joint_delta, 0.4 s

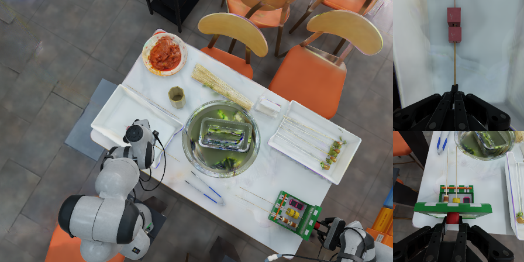R joints 2 0 -31 -134 22 117 -138, 419 -422 187, -3 43 -90, 100 9 1, 27. L joints -3 4 22 -160 -16 162 -55, 349 407 35, 1 -5 -100, 100 -3 1, 2. Camera 352 144 1475, 12 8 -99, 52 -85 0

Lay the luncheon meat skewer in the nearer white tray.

R502500502497502508509498 L503501498504486492514514
